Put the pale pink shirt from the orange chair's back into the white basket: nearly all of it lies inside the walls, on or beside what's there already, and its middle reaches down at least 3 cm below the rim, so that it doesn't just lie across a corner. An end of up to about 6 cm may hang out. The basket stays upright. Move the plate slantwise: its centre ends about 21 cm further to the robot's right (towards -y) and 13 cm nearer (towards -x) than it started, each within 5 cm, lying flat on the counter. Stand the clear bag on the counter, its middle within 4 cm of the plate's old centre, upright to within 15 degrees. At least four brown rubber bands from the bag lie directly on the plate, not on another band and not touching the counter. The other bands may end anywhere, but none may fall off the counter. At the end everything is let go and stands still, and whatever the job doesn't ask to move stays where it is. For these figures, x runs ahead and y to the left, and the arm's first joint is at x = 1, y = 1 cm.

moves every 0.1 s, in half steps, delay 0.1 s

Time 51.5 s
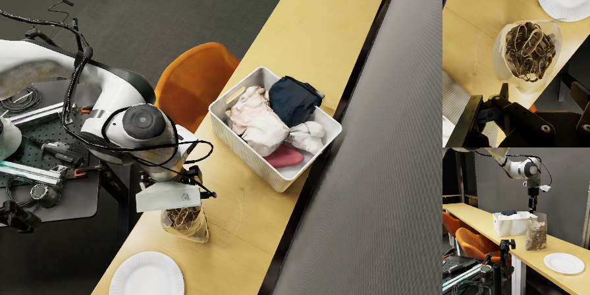C563 R474698319502600500401502488089e360603353

R513510500
R513508500
R513508500
R514506498
R513500495
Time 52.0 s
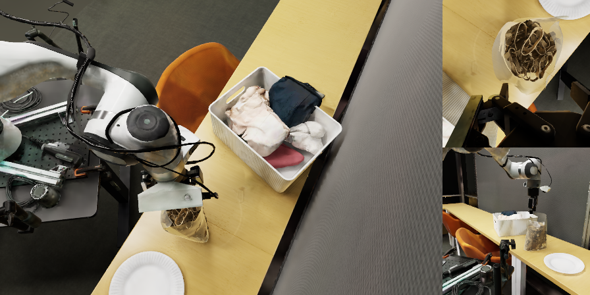C563 R474700319500600501401500488089e362604352

R510496494
R504494496
R501494498
R498496499
hold
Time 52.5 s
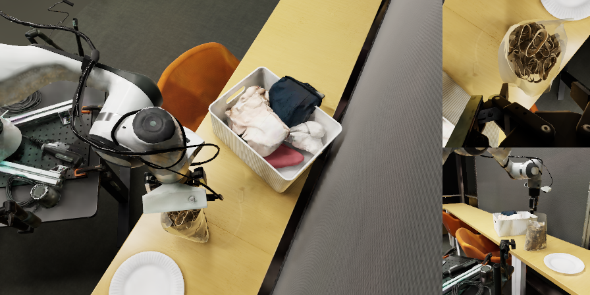C563 R476700319500600500401500488089e363606351

R496500500
R496500500
R496500500
R496500500
R496500500
R496500500
R496500500
R496500500
R491530500499496502500
R486558497
R488554496
R497562492499496497500
R505562489500496496500
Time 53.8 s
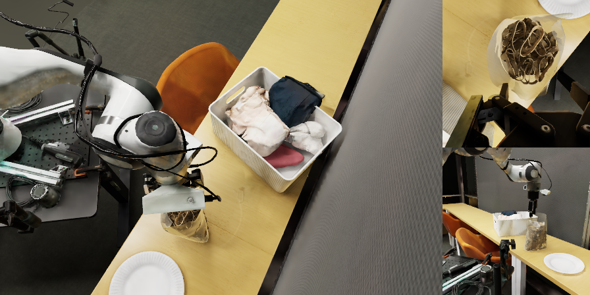C563 R473706319497600501401497487089e364606351

R508562488499496493500
R511546487499496493500
R511540487499496493500
R512534490499496493500
R512532490499496493500
